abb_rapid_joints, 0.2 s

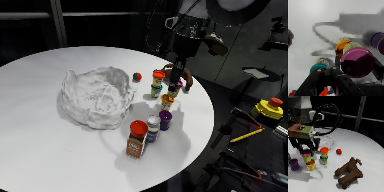R joints 26 5 -18 -149 4 155 -16, 439 61 122, 0 1 -100, -35 94 0, 51. Camera 278 477 366, 45 -68 -58, -77 -63 14
MoveAbsJ [25.8,5.2,-17.7,-148.6,3.6,155.2,-16.1], vmax, fine, tool0;
g_MoveTo 50.6;

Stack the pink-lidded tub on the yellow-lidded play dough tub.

MoveAbsJ [25.7,6.4,-18.2,-147.3,2.5,156.0,-15.5], vmax, fine, tool0;
g_MoveTo 10.2;
